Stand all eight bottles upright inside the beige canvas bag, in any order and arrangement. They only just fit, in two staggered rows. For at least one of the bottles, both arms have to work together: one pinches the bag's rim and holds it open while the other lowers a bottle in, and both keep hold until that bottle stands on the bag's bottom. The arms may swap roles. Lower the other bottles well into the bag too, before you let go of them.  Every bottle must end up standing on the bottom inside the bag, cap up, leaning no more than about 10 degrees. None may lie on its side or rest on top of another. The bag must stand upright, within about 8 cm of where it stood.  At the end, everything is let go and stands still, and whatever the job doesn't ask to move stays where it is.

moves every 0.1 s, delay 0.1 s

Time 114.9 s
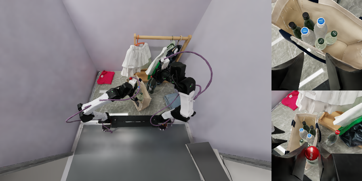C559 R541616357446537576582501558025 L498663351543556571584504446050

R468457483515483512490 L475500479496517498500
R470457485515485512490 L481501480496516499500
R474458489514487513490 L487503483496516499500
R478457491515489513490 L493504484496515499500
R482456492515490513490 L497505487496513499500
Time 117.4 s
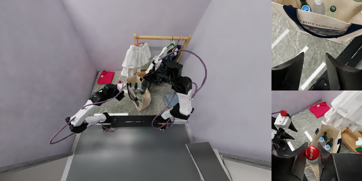C559 R522608348421525556558503581025 L479664340558559556569500428050

R505491505505504502490 L500496501
R505495504503503501490 L499497501
R502501504 L499497500
R499505505 L499497500
R497506505 L499497500
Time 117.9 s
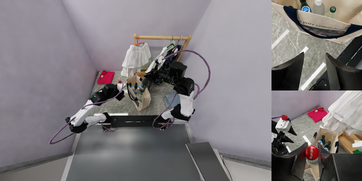C559 R524604347422519559560502580025 L479663340559558556569500428050

R497503504 L499498500
R498500503
R498499502
R498499502
R497502503
R496506504500500499490
R492516506499500498490
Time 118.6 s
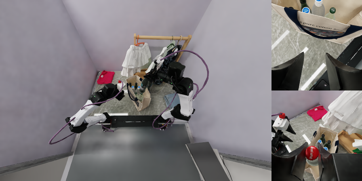C559 R523606349422521559560501580025 L479662340559558556569500428050

R491523505498500497490
R487530503496500494490
R485531501495500492490
R486521497497499494490
R484527497494499492490
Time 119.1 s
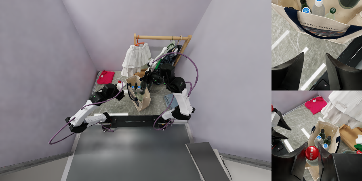C559 R519617352425531558562501579025 L479662341559558557569500428050

R482537500490500488490
R483538502490501487490
R487548499486501483490
R495553494484501480490
R503541490486501483490
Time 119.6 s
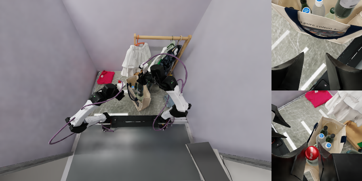C559 R510628354428543555560499580025 L479662341559558557569500428050

R509544485485501481490
R512545483483501480490
R514536482486501483490
R515542481484501481490
R517549480483501479490
